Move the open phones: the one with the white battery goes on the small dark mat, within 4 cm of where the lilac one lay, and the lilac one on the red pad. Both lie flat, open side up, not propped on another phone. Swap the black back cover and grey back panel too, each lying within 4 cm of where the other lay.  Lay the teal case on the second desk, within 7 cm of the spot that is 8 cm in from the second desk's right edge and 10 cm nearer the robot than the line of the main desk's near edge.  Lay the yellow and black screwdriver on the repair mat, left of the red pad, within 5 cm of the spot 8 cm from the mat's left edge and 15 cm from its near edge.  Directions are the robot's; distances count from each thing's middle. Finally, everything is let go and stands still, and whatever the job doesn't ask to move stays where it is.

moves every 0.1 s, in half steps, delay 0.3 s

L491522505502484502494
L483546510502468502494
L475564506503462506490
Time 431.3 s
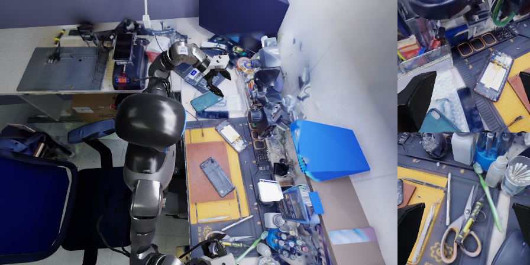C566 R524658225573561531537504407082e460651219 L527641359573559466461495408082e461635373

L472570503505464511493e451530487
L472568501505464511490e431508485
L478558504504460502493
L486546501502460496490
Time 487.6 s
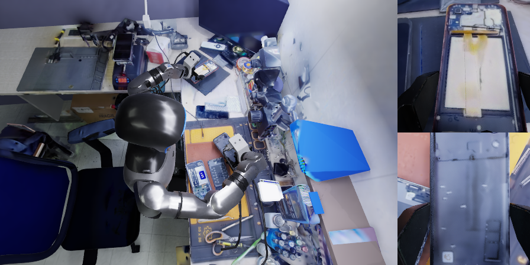C566 R532683313469586541581502558071e513637261 L502681418558561554570498428076e442646365

R492518517498490498490 L485538512501492506490e509520495
R492520517498490498490 L487538511502496504490
R493520513498492498490 L485534511503496506490
R497512508498494496490 L485522507503498506490
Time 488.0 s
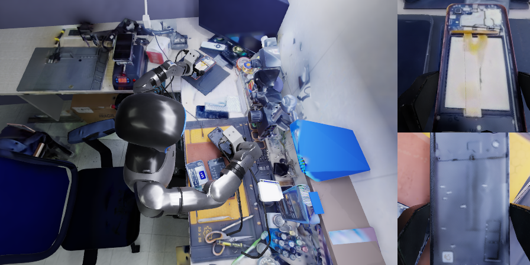C566 R530685317467586539578501563071e512638266 L501684422553562558575497434076e445648366

R495512506498496496490 L490518503
R496514504 L488518503
R496514504e499496512 L490520503
R496512504498494498490e499494514 L490520503
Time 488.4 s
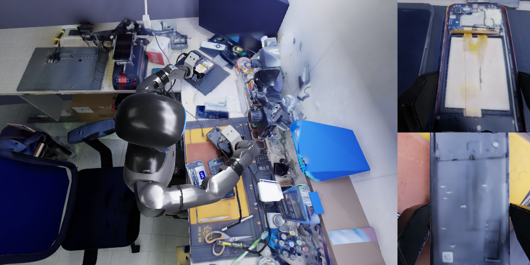C566 R529688318466586539577501564071e511639269 L500689423552562559576498435076e447651365

R495510506 L490518501
R495510506 L490518501
R497506506500496498514 L490512501502500504514
R497502506498496498512 L490508503502500504506
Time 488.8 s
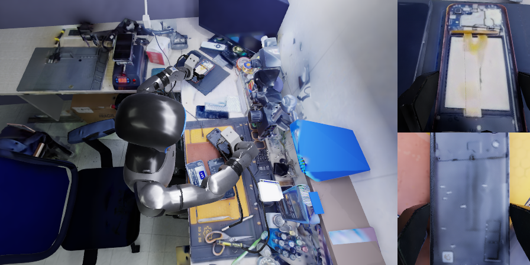C566 R529691318466586538576502565071e511639270 L500692423552562559576498435076e448652365

R495500506498496500510 L490504501502500504505
R496500504 L488508501
R498498504 L488506499
R495498506 L488508499499500506500
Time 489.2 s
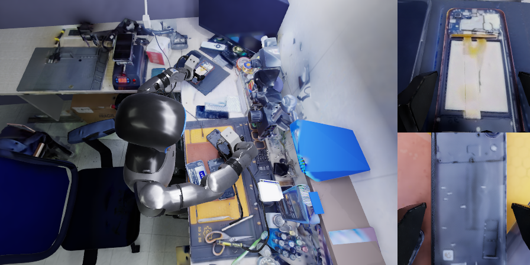C566 R529691318466586538576501565081e511639271 L500692423552561560576498435081e448652364

R498498504 L490506499
L494504497
L494504499
hold
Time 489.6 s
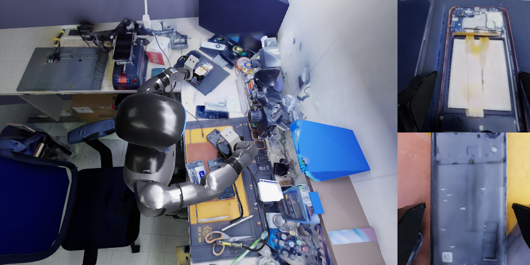C566 R529691319466587537575501566081e510639272 L500692423551562560576499435081e447652364

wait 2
R500490500
R500480500
R498464500
R500456500
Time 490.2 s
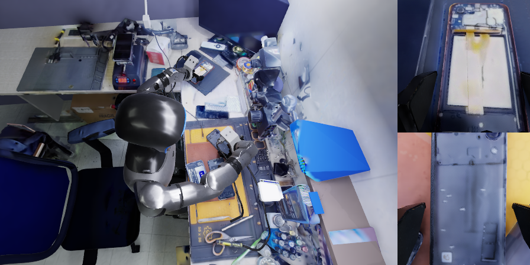C566 R529691319466587537575501566081e511638272 L499693423551563559576500435081e447652364

R497442488502514500500
R495434473504526502500
R492452457504536502490
R482474458506538503490
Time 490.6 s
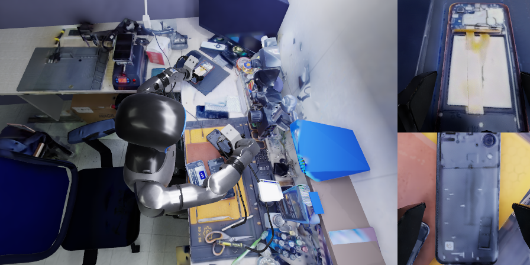C566 R529684318467587536576502565081e512635266 L499693423551563559576500435081e447652364

R487490450506544503488 L502490498
R491492449508546503493 L504480496
R493492449508546501491 L507466495
R495492449508546499493 L510456497
